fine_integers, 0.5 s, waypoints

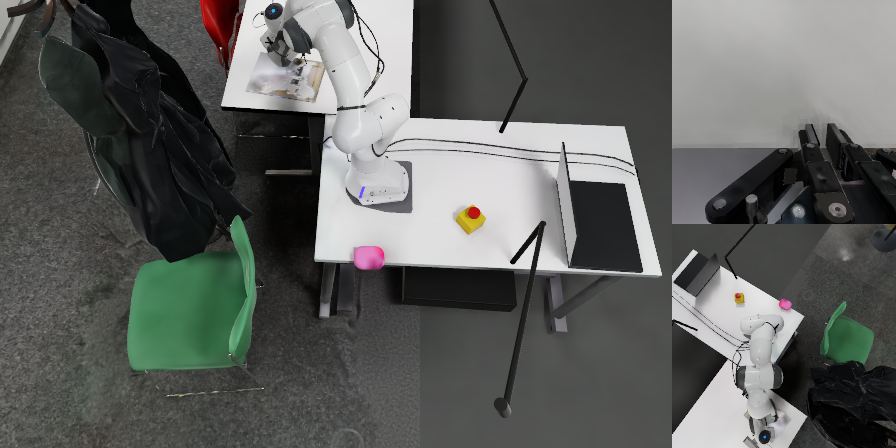R 333 -633 15, -6 -34 -94, -99 16 1, 15. Camera 47 970 1611, 3 -45 -89, -100 -6 0
33299,-63323,1463,18460,-21666,3239,1454

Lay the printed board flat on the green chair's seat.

33424,-59946,98,18604,-21660,3294,1387
